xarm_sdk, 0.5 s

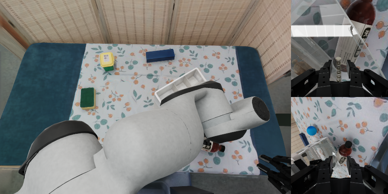R 178 -463 172, 58 47 -66, -76 4 -64, 30. L 318 -258 97, 3 28 -96, -99 11 0, 31. Camera 166 -37 845, 40 -1 -91, -4 -100 -1
right.set_servo_cartesian([177.8, -463.2, 172.3, -135.8, 22.4, -72.5])
right.set_gripper_position(301)
left.set_servo_cartesian([318.3, -257.9, 97.1, 179.8, 16.2, -96.4])
left.set_gripper_position(310)

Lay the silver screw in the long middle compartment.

right.set_servo_cartesian([177.9, -463.2, 172.4, -135.7, 22.5, -72.5])
left.set_servo_cartesian([317.4, -257.0, 99.1, 179.8, 16.4, -96.2])
